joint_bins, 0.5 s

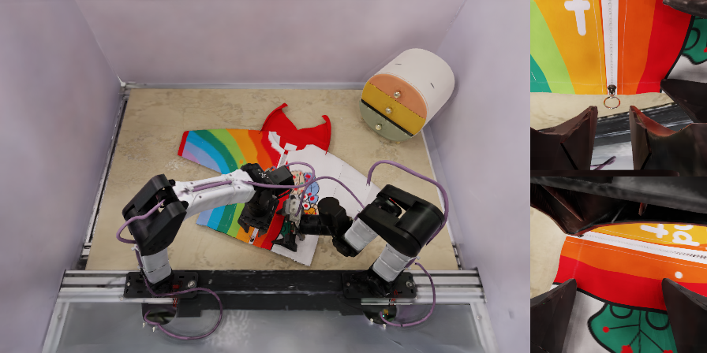R joints 44 98 10 66 -34 -15, 167 -22 36, 16 93 -32, 99 -16 3, 86. L joints -57 104 73 -58 -1 -36, 147 44 67, 0 0 -100, -36 -93 0, 35. Camera -148 16 971, 46 0 -89, 0 -100 0

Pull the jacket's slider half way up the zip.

128 128 128 128 128 128 246 127 129 127 130 127 127 101
